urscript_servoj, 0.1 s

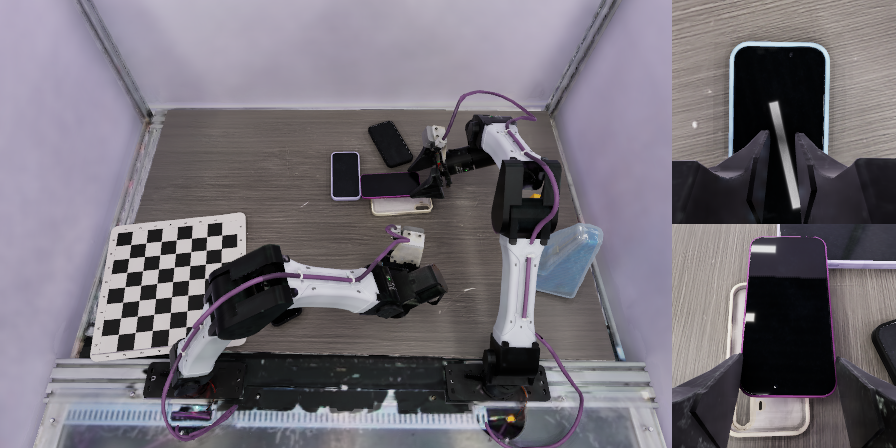R joints -1 140 113 -69 -68 -96, 459 -167 63, -2 93 -36, 100 2 0, 72. L joints -74 122 81 -20 -42 -50, 221 -119 29, 74 -16 -66, -21 -98 0, 21. Camera -175 -8 956, 50 3 -87, 1 -100 -2
servoj([-0.0146, 2.4432, 1.9809, -1.2043, -1.1907, -1.6779]) # right
rq_move(52) # right
servoj([-1.2838, 2.1210, 1.4083, -0.3548, -0.7283, -0.8750]) # left
rq_move(196) # left

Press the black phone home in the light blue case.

servoj([-0.0178, 2.4672, 1.9834, -1.2165, -1.2062, -1.6900]) # right
rq_move(167) # right
servoj([-1.2835, 2.1241, 1.4110, -0.3815, -0.7161, -0.8705]) # left
rq_move(198) # left
